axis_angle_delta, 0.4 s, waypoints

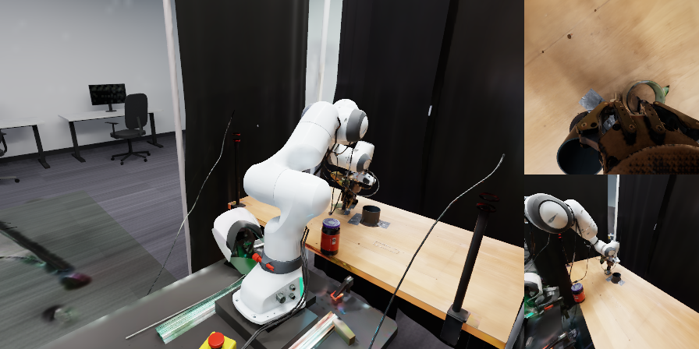R 632 233 21, -17 10 -98, 52 86 0, 32. Camera -542 -565 696, 60 73 -34, 77 -63 0

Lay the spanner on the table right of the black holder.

position: -0.2 0.0 2.7; rotation: 0.53 0.74 0.42 0.5; gripper: 3.1
